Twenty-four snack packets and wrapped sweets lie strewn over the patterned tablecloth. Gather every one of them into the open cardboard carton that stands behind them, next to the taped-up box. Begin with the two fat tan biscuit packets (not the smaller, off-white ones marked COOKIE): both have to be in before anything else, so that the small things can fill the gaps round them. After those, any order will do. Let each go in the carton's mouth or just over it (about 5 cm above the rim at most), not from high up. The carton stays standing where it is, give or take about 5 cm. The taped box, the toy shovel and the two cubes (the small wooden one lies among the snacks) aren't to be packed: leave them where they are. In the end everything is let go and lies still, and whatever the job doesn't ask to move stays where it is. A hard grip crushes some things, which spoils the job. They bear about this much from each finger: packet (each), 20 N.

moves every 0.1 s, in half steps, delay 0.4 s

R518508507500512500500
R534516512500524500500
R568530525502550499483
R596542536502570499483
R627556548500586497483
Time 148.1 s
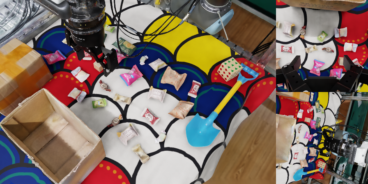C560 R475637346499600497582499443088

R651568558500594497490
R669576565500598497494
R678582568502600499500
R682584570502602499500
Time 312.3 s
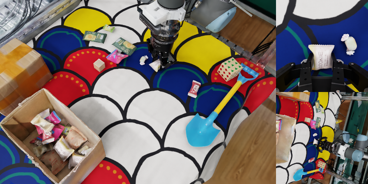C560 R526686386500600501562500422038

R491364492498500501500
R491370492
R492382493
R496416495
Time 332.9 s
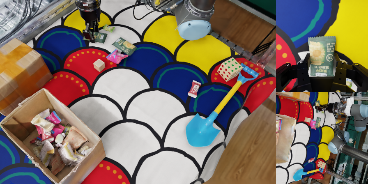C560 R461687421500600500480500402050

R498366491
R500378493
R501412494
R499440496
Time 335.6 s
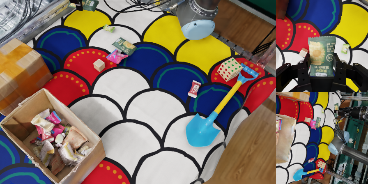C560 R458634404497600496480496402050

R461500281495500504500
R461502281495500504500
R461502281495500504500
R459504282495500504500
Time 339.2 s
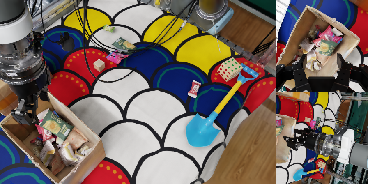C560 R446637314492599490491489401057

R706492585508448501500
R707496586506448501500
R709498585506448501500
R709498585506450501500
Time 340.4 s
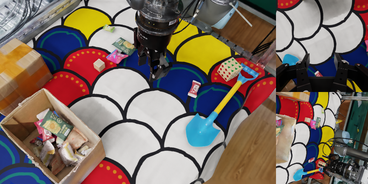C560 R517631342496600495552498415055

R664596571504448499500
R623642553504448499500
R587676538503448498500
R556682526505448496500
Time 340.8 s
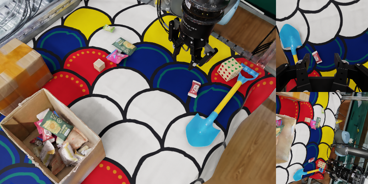C560 R542632352497600497569500428055

R537678517505448496500
R524648512503456498500
R517620510503464498500
R512580506502476499500
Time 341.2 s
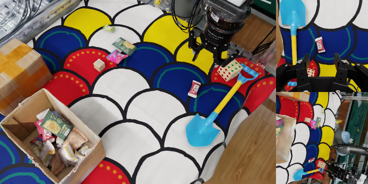C560 R556650358498600498583500445055

R507550502502486499500
R504526502500492500500
R503514500
R503506500
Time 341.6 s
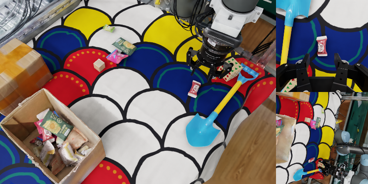C560 R559667359500600500592500460055

hold
hold
hold
hold
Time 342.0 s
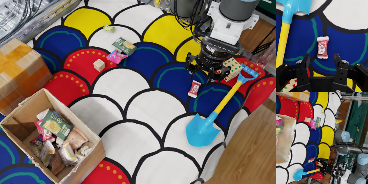C560 R560670360500600500593500463055

hold
R497518500
R497538500
R497564500
R497584500
R498586501
R500580500
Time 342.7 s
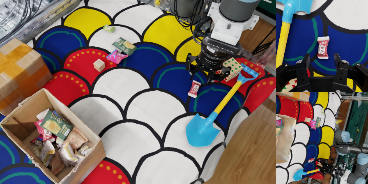C560 R560671360500600500593500463055

R500562500
R500544500
R500528500502500499480
R500516500502500499480
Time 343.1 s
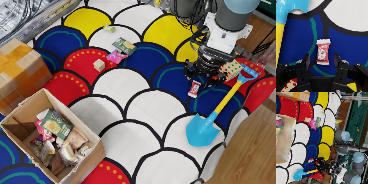C560 R560681360500600500593500463055

R500510500502500499474
R500506500502500499474
R500504500500500500485
R500502500500500500494
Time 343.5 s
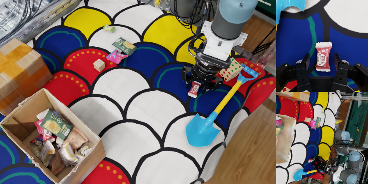C560 R560686360500600500593500463055

R498488501
R497476500
R496446498
R494416495
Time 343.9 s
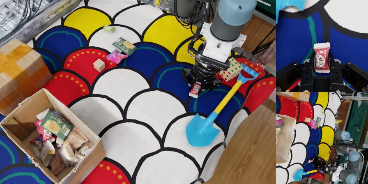C560 R560686359500600500593500464029

R492388493
R490368493
R491374494
R491384494
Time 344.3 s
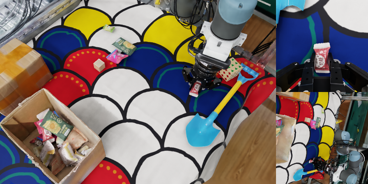C560 R559683360500600501593500464029

R495416496
R496444498
R499468498
R499482498
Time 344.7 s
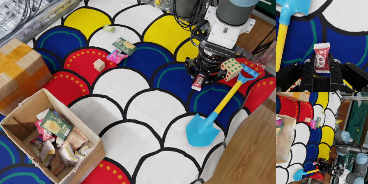C560 R558669359500600500593500464029

R500488500
R500492500
R500494500
hold
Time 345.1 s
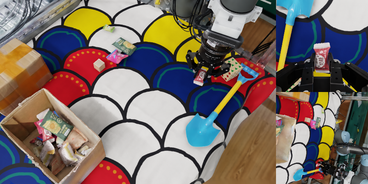C560 R558663359500600500593500464029

hold
hold
hold
hold
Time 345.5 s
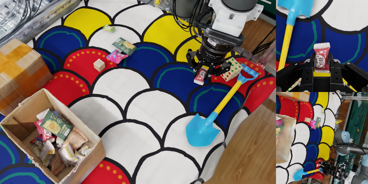C560 R558662359500600500593500464029

R491478494498500501500
R485456489496500501500
R461420474
R439394461494500502500
R401392436494500505500
R371400416494500505500
R344422399494500505500
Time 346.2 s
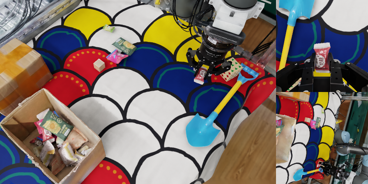C560 R556657357499600499593500464029

R324440389494500505500
R314456381494500505500
R307464379494500505500
R306470377494500505500
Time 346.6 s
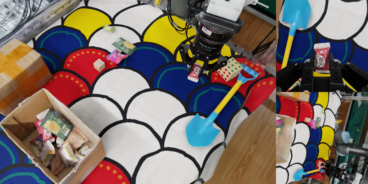C560 R545646349498600496593500464029

R305472375492500503500
R305474375492500503500
R303474374492500503500
R303478374494500505500
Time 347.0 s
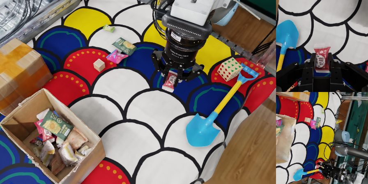C560 R522640335496600493593501464029

R303480374495500504500
R305494375495500504500
R306504374495500504500
R328528391492500503500
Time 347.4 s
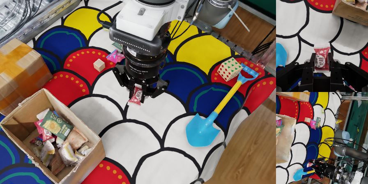C560 R499636320494599490593502464029

R350548404492500503500
R388556428494500502500
R419556448
R449548468497500502526
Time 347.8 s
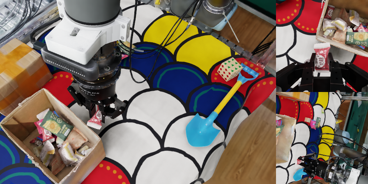C560 R473636303493599487593502463029

R470538480498500501526
R485526489498500501526
R492520496500500500526
R496514498500500500514
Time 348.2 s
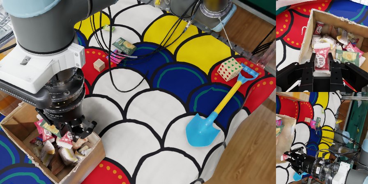C560 R463641296492599485593502463029

R497510500
R498510501
R498508501
R500508500
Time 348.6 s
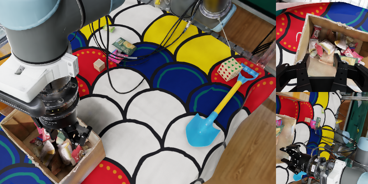C560 R461643295491598485593503463055

R500504500
hold
hold
hold
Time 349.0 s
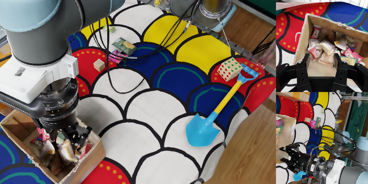C560 R461644295491598485593503463054

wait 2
R502482513500508497500
R504466529499518496500
R508452568498534494500
R511442603497546492500
R517456649497556490500
R523474684497562490500
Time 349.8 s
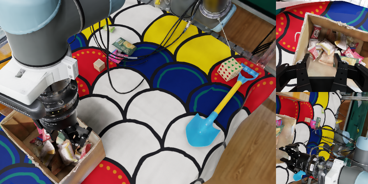C560 R461644296492599485592502462054

R527494709497564490500
R528510720497566490500
R530524726497568490500
R531534728497568490500
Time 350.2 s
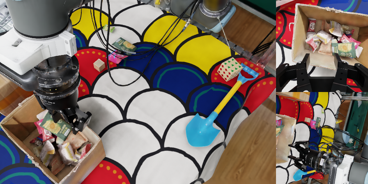C560 R462639309492599486583499445054

R532540730497568490500
R532542730497568490500
R532544730497568490500
R531546728497568490500
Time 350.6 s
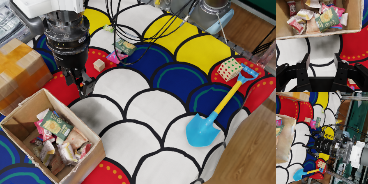C560 R465640336493599487565495424054

R531546728497568490500
R531546728497568490500
R531546728497568490500
R534546728499568488500
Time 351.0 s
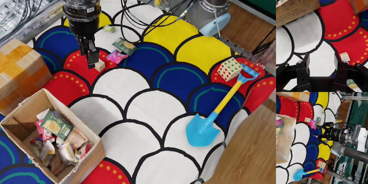C560 R469645364494599488540491409054

R532550727500568490500
R532552727500568490500
R531560705500568490500
R528566683500568490500
